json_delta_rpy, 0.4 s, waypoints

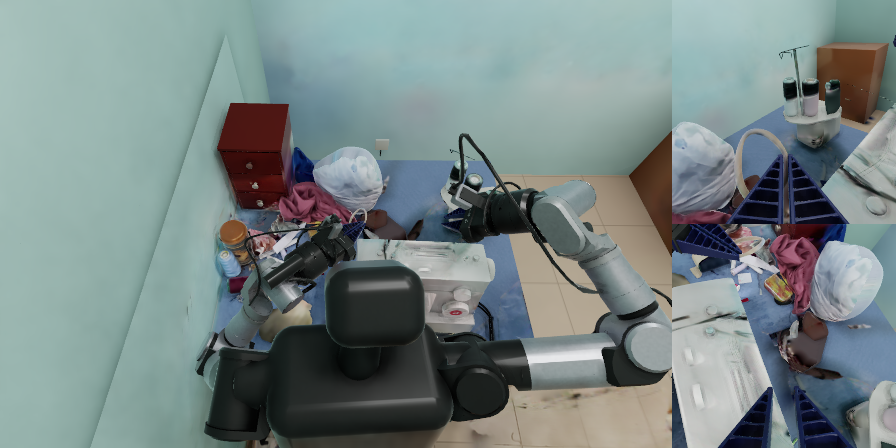R 354 -254 392, 44 56 -71, 87 -45 19, 19. L 396 -52 332, 62 -78 -7, -78 -62 -6, 6. Camera -159 40 1179, 55 -2 -83, -6 -100 -1

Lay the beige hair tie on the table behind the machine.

{"right": {"position": {"x": -3.6, "y": 30.7, "z": 4.0}, "rotation": {"roll": -6.4, "pitch": -2.1, "yaw": 2.9}, "grip": 0.19}, "left": {"position": {"x": -51.1, "y": -104.6, "z": 21.1}, "rotation": {"roll": 13.2, "pitch": 3.3, "yaw": -15.0}, "grip": 0.00}}
